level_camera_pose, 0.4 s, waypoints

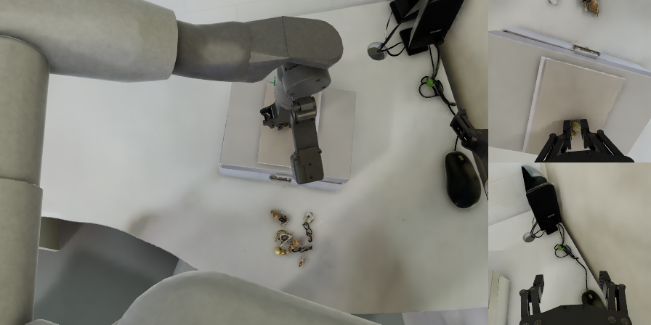R 368 692 241, 16 57 81, 98 1 -21, 72. L 72 804 276, 0 100 1, -98 0 -21, 13. Camera 917, 0 97 25, 100 0 0
R592673310516557581598501479072 L518701319500600501402500479013

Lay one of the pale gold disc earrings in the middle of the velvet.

L518702319500600501402500479026
